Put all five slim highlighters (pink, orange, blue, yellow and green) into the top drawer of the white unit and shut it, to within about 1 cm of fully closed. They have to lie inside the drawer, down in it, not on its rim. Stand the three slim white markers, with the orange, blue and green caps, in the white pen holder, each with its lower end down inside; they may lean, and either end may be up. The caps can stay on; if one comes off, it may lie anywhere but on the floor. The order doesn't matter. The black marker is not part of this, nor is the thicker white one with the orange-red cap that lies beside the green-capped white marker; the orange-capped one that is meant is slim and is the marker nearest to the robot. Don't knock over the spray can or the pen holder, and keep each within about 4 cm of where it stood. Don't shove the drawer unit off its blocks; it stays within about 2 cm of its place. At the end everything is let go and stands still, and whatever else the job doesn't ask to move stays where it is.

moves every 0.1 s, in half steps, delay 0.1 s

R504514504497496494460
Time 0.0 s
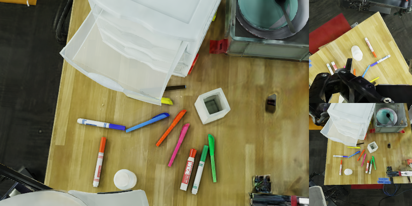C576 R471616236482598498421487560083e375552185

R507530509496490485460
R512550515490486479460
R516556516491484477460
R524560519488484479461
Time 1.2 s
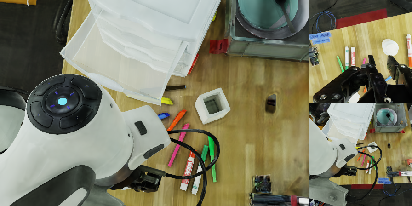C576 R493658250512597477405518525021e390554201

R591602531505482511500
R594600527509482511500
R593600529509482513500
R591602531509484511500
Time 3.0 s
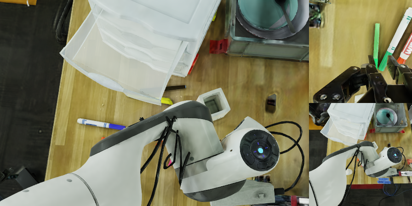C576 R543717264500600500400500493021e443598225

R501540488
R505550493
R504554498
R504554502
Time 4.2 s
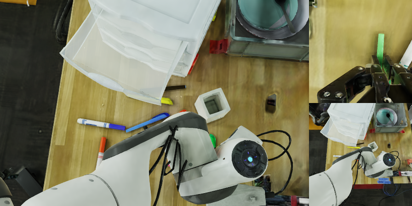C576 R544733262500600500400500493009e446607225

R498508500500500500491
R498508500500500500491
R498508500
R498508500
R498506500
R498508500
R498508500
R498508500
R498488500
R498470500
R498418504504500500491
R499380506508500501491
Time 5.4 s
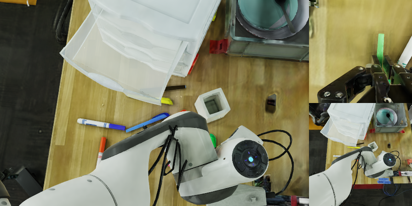C576 R544729262500600500400500493009e445604225

R488362515510498501491
R482370520510498501491
R465384538508496499491
R458384548508494499491
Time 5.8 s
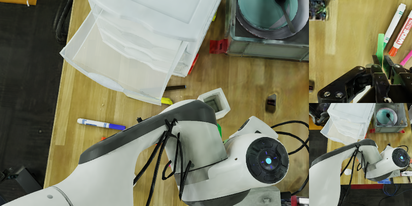C576 R542702266500600507400501492009e439589221

R449388555506492499491
R451392559506490499491
R455392559504490498491
R459390560504490496491
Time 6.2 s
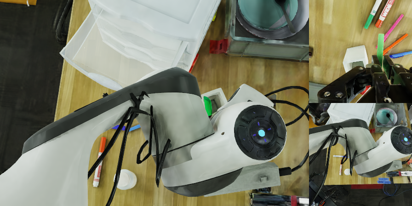C576 R533679278501599512401503485009e429577220

R451394559502488496491
R441402560500486498491
R419428559494480497491
R405446560490476497491
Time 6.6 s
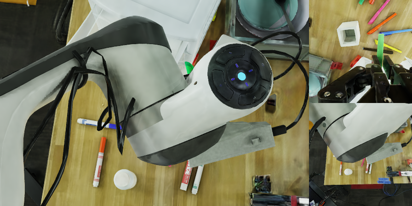C576 R521658291501599514403505474009e419569220

R390472560486474496491
R391484558484474496491
R416508551486476498491
R438522547488478499491
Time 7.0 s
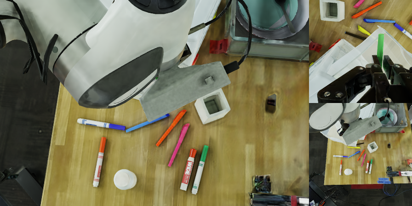C576 R499653305501600505411503455009e411565222

R475552539492480501491
R496572538496482502491
R511588525500490500491
R515588514500496500491
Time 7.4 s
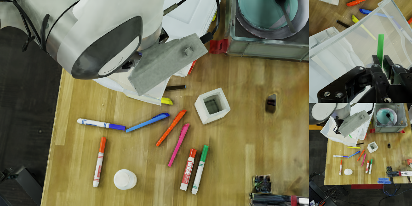C576 R493665313500600500418500443009e412568227

R507558505
R506534503
R504508500
hold
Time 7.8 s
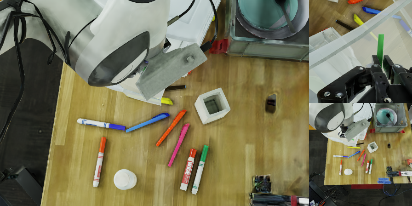C576 R494676314499600500418499443009e416572230

R502500500500498498515
R502500500500498498515
R500500500500500500514
R500498498500500500506
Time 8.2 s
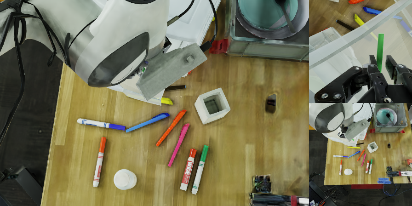C576 R495677314500600500419500442021e416572230

hold
hold
hold
hold
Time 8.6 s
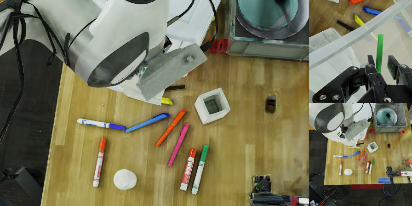C576 R495676314500600500419500442023e416572230

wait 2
R500480500
R500462498
R504422484500508500500
R509398471502514500500
R521406442502524500500
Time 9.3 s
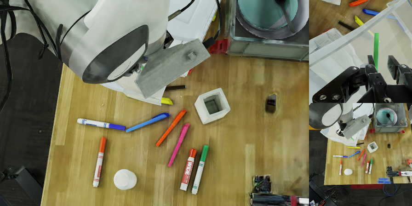C576 R495666312500600501417501445023e414569227

R527434423502530500500
R541484402504534502510
R544506398504536502510
R540544410506536505508
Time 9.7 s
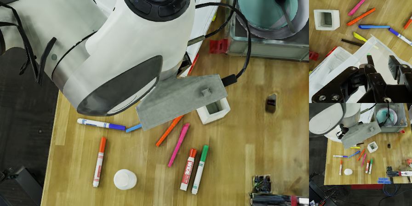C576 R502654295500600502406501465029e410564220

R532570431506536505500
R525606455507538505500
R526624463508540503500
R524632470508540503500
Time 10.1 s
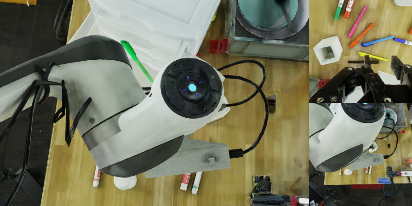C576 R509670280497600507400498493033e413564217

R523630472506538503500
R523626472506538503500
R525626473506538503500
R521612476506534501500
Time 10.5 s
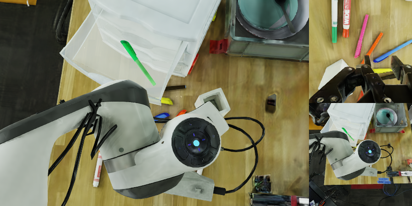C576 R513697274497599512402495521033e422571220

R518596482506530501500
R511560491504520500500
R507538495502512500500
R504512500
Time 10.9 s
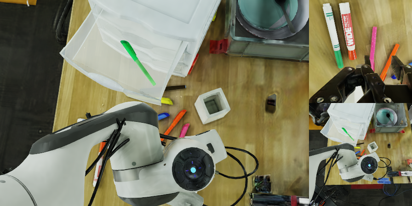C576 R516715270499599515408493539033e429579223

R502504502
hold
hold
R502528504
R501556508
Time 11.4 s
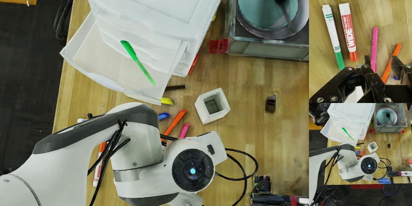C576 R516716270499599515409493540033e431580223

R503578512
R504576515
R505548511
R503528506
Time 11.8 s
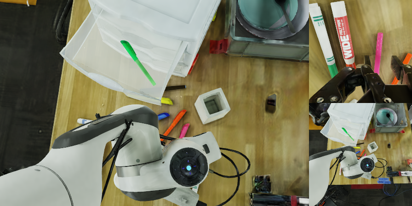C576 R516730271500599515409494540033e435587226

R502510504
R502508504
R502506502500498500466
R502504502500498500466
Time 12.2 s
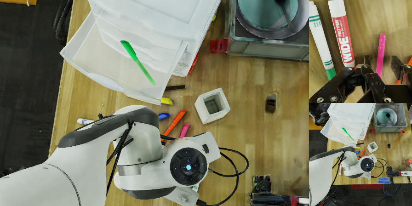C576 R517732272500599515409494540032e437590227

R500506502500500502469
R498506502500500502479
R498506502500500502488
R498506502500500500491
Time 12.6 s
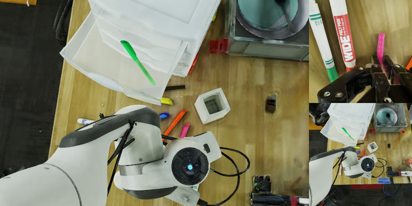C576 R517732272499599515409493540009e437589227

R498506502500500500491
R498506502500500500491
R498506502
R498506502
R498506502
R498506502
R498486502
R500464504500498500491
R504414517502492498491
R507378525502488498491
R511362531502484498491
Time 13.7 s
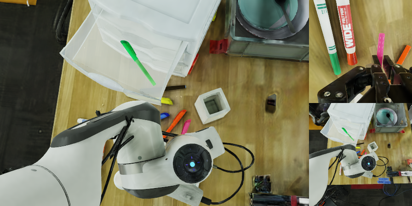C576 R518721274500599516407494536009e434585225

R511368531500482498491
R514372534500482496491
R512368534500482496491
R512366536501482494491
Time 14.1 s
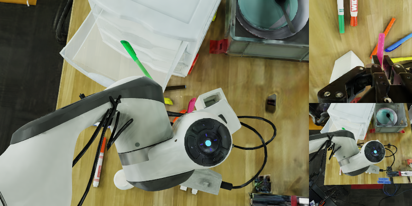C576 R521694282500598518403496524009e426575222

R512368536501480494491
R507374543499476494491
R501378548498474496491
R480400548496468496491
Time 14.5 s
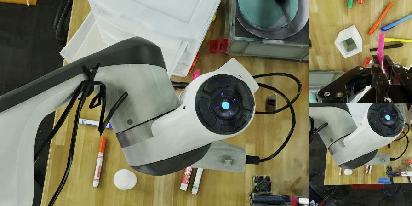C576 R523666291502598519400501508009e420569220

R463422544493462495491
R425456542491452495491
R398474545490444497491
R382504549492446499491
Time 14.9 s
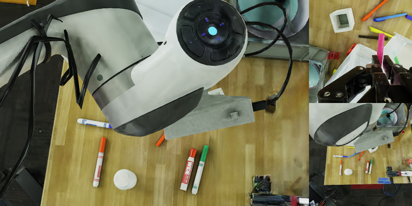C576 R512652301500599514403504475009e415567221

R385522555494452501491
R404550564498464504491
R422564564502476504491
R455578545502486504491
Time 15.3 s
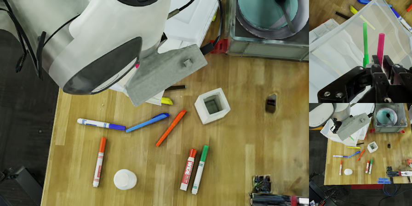C576 R489659313494599510416501446009e410565223

R472586531502492502491
R494562513
R499540506
R500510500
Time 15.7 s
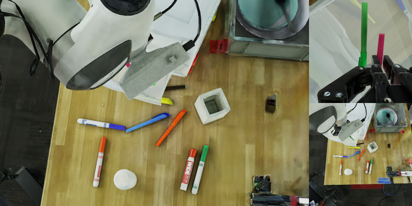C576 R484674319492599511419500442009e412568227

hold
R500500500500500500515
R500500500500500500515
R500500500500500500515
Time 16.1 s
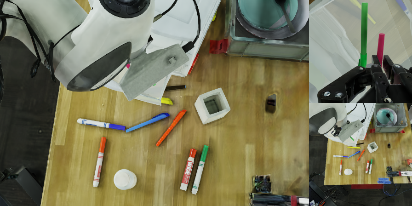C576 R484675319492599511419500442013e412568227

R500500500500500500506
hold
hold
R500480500
R500462498502502500500
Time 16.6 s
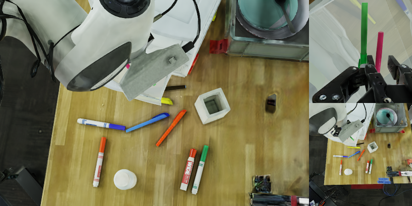C576 R484675319492599511419500442024e412568227

R500422482502512500500
R500402466504522500500
R497414435506538501500
R495442417508548501500
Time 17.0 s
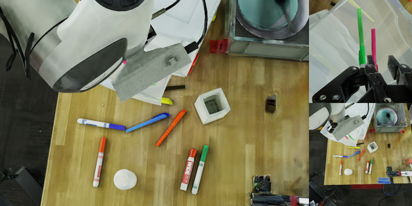C576 R484659315494599514412501452024e406563221

R494486395510554499510
R488502390512556497510
R485536404512556499508
R488558426512554499500
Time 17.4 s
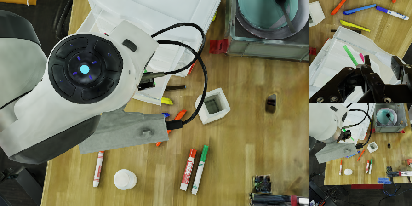C576 R484655294501597523400503491034e394555209

R498590462514554500500
R503606476514556498500
R503614492514558498500
R504616502512558497500
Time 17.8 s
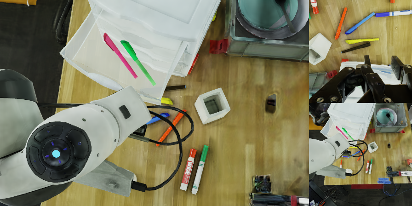C576 R483673285512595530405502532034e392554207

R507614509510558497500
R507612509508558497500
R509606513506558497500
R509604513504558496500
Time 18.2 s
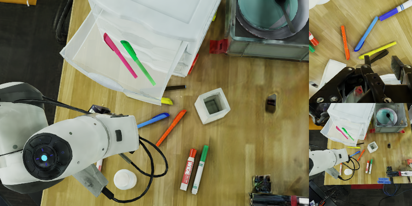C576 R484697285526593528428499569034e403561220

R508588515500552496500
R508572515498544496500
R507542511500528498500
R506528505500518498500
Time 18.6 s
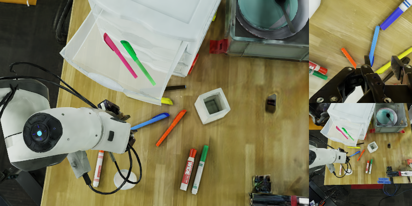C576 R485714288536592518455500590034e406572239

R507510495500508500500
hold
R497500506
hold
